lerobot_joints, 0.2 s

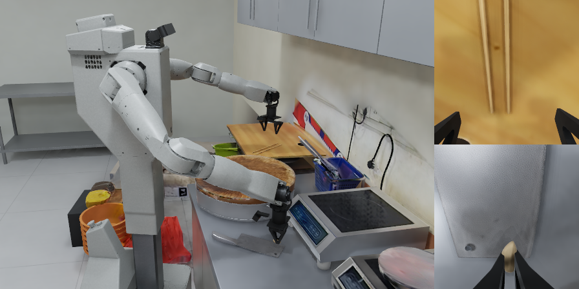R joints -57 -43 85 63 40 41 53, 645 -320 37, 0 0 -100, 33 94 0, 9. L joints 66 64 -82 -62 -17 -42 67, 617 593 201, 0 -3 -100, -76 65 -2, 89. Camera 563 -1684 935, -11 93 -34, 99 12 0
{"right_j1.pos": -56.9, "right_j2.pos": -43.4, "right_j3.pos": 85.2, "right_j4.pos": 63.2, "right_j5.pos": 40.4, "right_j6.pos": 41.1, "right_j7.pos": 53.1, "right_grip.pos": 10, "left_j1.pos": 66.1, "left_j2.pos": 63.9, "left_j3.pos": -82.0, "left_j4.pos": -61.8, "left_j5.pos": -16.5, "left_j6.pos": -41.5, "left_j7.pos": 67.0, "left_grip.pos": 99}

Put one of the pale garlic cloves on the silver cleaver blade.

{"right_j1.pos": -57.8, "right_j2.pos": -42.8, "right_j3.pos": 87.5, "right_j4.pos": 62.1, "right_j5.pos": 40.1, "right_j6.pos": 40.7, "right_j7.pos": 51.6, "right_grip.pos": 0, "left_j1.pos": 66.1, "left_j2.pos": 63.9, "left_j3.pos": -82.0, "left_j4.pos": -61.8, "left_j5.pos": -16.5, "left_j6.pos": -41.5, "left_j7.pos": 67.0, "left_grip.pos": 100}
